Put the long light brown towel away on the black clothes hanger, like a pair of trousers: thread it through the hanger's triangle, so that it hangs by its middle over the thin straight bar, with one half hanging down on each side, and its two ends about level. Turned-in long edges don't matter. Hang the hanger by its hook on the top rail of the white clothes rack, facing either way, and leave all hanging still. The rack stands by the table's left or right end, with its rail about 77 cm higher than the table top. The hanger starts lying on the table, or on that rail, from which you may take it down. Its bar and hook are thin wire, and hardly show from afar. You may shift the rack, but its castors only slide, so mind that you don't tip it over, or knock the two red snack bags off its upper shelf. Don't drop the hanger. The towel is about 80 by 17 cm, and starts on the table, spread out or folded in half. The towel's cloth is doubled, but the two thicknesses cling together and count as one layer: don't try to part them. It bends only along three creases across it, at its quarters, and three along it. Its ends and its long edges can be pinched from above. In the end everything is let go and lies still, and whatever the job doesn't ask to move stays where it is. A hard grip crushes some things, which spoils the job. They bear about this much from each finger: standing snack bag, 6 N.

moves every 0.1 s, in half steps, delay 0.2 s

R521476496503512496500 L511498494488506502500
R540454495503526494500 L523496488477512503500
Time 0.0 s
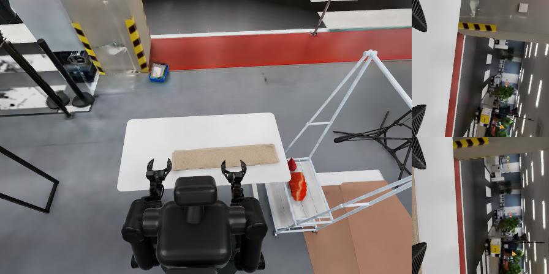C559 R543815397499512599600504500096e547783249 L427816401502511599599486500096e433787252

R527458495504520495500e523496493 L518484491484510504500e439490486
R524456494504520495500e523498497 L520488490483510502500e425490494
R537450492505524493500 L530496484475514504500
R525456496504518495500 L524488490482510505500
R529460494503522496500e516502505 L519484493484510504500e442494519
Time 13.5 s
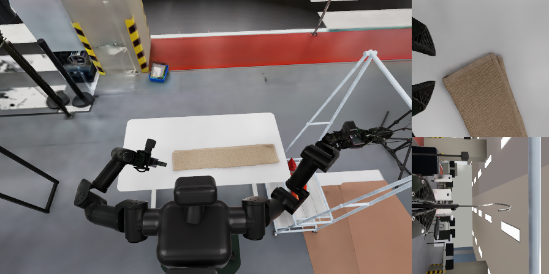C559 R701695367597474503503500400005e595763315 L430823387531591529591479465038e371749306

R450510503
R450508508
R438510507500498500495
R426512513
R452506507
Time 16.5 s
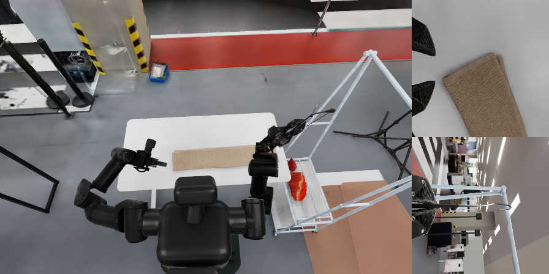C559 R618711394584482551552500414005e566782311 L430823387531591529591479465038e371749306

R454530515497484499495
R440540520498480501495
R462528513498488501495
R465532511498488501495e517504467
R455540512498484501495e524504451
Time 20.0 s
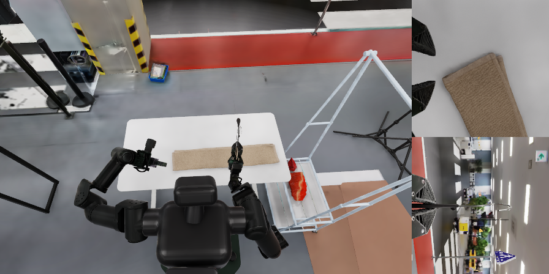C559 R547783406514490599599501486005e576782264 L430823387531591529591479465038e371749306

R470542498500488500495
R460546496500484500495
R456562493497484499495
R470540498500490500495
R470540498500488500495
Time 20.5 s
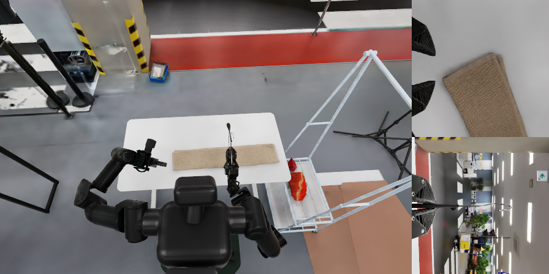C559 R538797404501491600600500499005e575783265 L430823387531591529591479465038e371749306

R460546496500484500495
R455560496500484500495e477512516
R470540498500490500495
R475544499500492500495
R471546497502488499495
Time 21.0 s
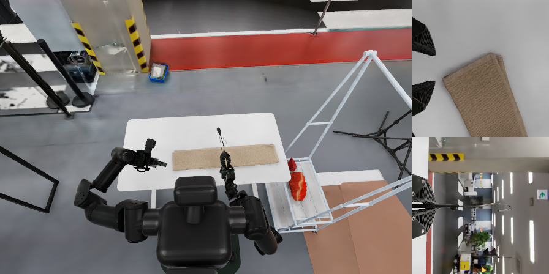C559 R528810403488492599599500512005e571785269 L430823387531591529591479465038e371749306

R472552499499488498495
R485542501
R495534503
R496530500
R496520500
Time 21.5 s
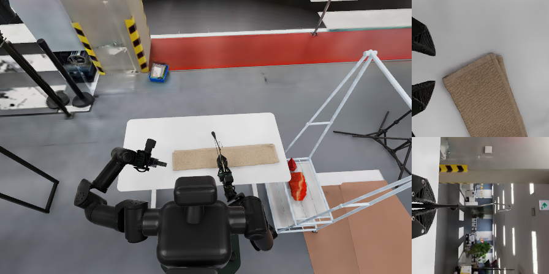C559 R524821402482491598598500518005e568787273 L430823387531591529591479465038e371749306

R496516502493500499495e514496509
R496514502488500499495e526492502
R494508501490498498495
R495512498492498497495
R498512496479500495495
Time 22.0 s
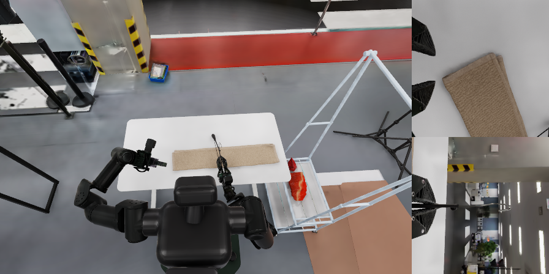C559 R523824402482496598598500518005e569787275 L430823387531591529591479465038e371749306

R500514496465500493495
R499498494463498494495
R500498496463498494495
R500498496465498493495
R499496498464500492495
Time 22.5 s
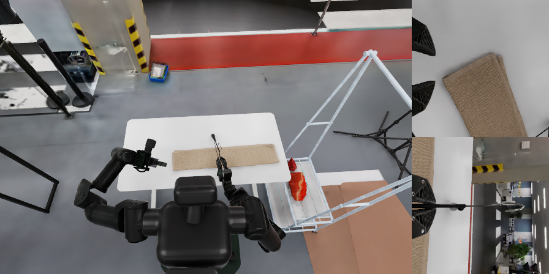C559 R523828402482526595598501518005e578783273 L430823387531590529591479465038e371749306

R501494502464500492495
R499486507467498492495
R504490507467500492495
R503488510467500492495
R501488511468500494495
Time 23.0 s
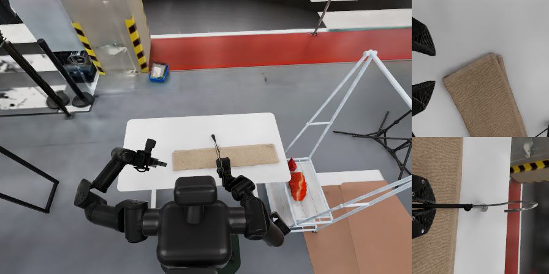C559 R523831400485559579598500518005e581782281 L430823387531590529591479465038e371749306

R503488514468500494495
R503490514482500496495
R502486517
R502498504
hold
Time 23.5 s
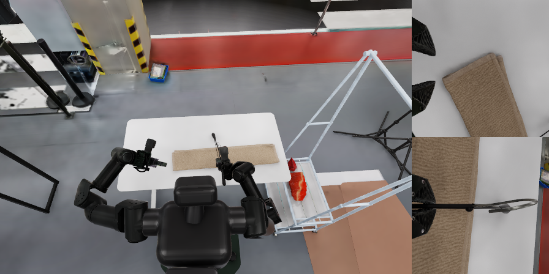C559 R523830400488575565598500519005e574784294 L430823387531590529591479465038e371749306

hold
R470466499
R438432498
R418438493502496512495
R425468485499494521495e496500509
R441490477494494519495e518494504
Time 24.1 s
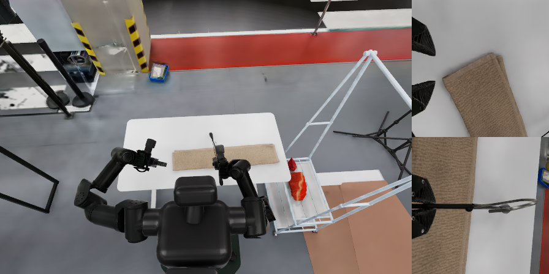C559 R515823399487576564598500519005e568786297 L430823387531590529591479465038e371749306

R443502473493490517495
R438504471495490521495
R434508464493492522495
R458506475496494513495
R456504476496494513495e512498494
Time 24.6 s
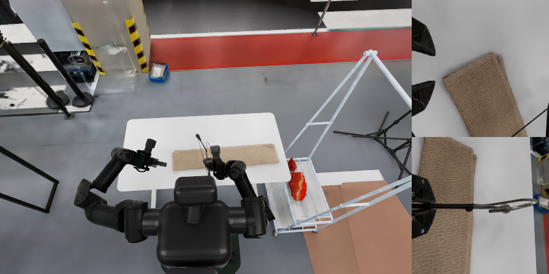C559 R499821393469574559595520525005e567786297 L430823387531590529591479465038e371749306

R444504470494492519495e512498492
R433510462493490522495
R460510475496494513495
R457514477494494514495
R442514478492492520495
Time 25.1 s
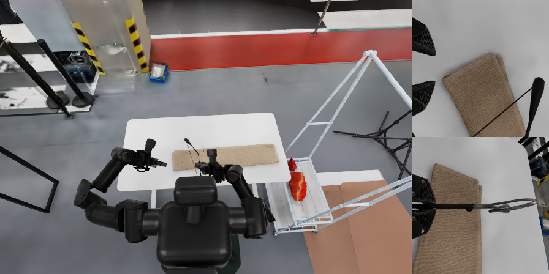C559 R485821386453571553588536530005e567787294 L430823387531590529591479465038e371749306

R433520471490490521495e501500502
R434526482490490521495e503498514
R436534493490486521495
R445532499491488518495
R447532502491490518495
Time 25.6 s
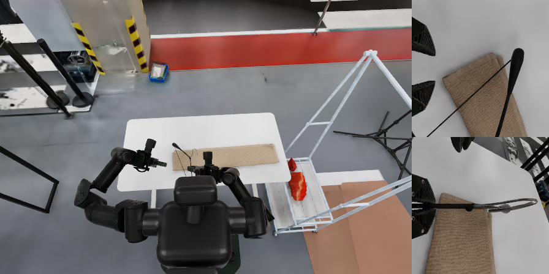C559 R470825382436564544577554534005e566787295 L430823387531590529591479465038e371749306

R450532503491490518495
R459530503491492514495
R467522506494494510495e495492534
R479512504497496506495e505492527
R497518504493498513495
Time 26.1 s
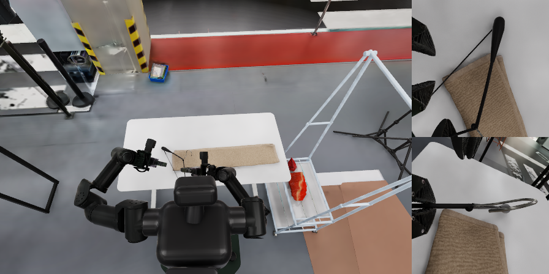C559 R457833382424555533564568536005e562787301 L430823387531590529591479465038e371749306

R502520504489500522495
R509526504487500518495
R509518509489500514495
R510512511491502514495
R509512509491502514495e510492515
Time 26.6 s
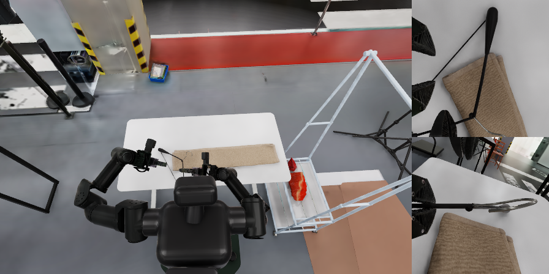C559 R456837382415546527553579531005e563786304 L430823387531590529591479465038e371749306

R508514507491500514495e509492518
R509516504494500510495
R504510503
R500504500
hold
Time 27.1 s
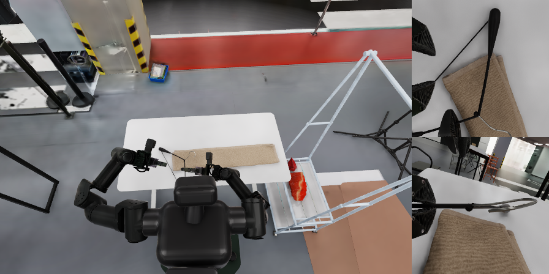C559 R458839384411537525543587525005e563784307 L430823387531590529591479465038e371750307

hold
R492502497 L518520513505504509500
R485502497 L536538526507508519500
R480502497 L557546527506510517500
R487502497 L551548530506510517500
R497502499 L543552527506508517500
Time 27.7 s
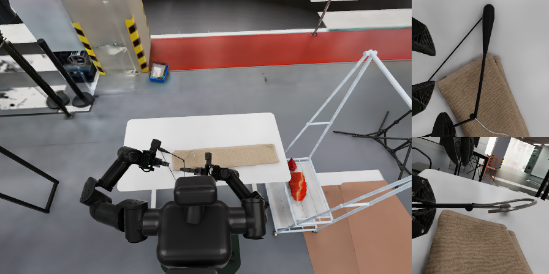C559 R456840384411537525543587525005e562785307 L434828391524592531592489462038e375754311

Re510494511 L535540520504506512500
Re511492512 L523538515
L515544519
L512546514
L512540510
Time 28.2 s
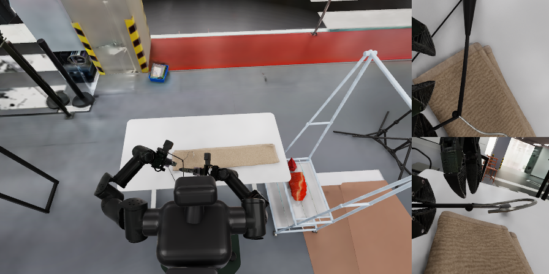C559 R455840384411537525543587525005e563784309 L442840397516593534590500457038e385761318

L507532510
L507518505
L505514504
L505516506
Re510494511 L505518504
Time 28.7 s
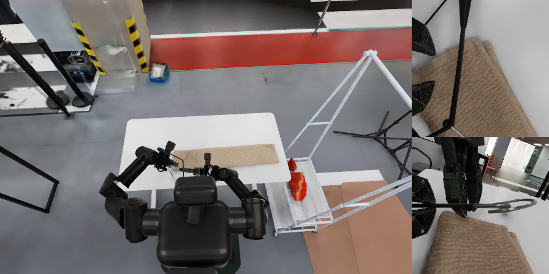C559 R455840384411537525543587525005e563784309 L443847400516593534590500457038e389763320

Re510492511 L505516504
L505514504
L507514505
L506514503
L503508501
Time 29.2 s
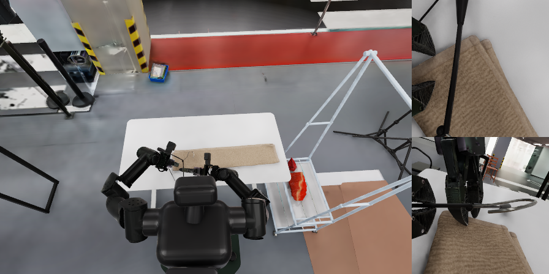C559 R455840384411538525543587525005e564783310 L444851401516593534590500457038e390764321

L502506499
L502504499
L501504497
L501504497
L501504497
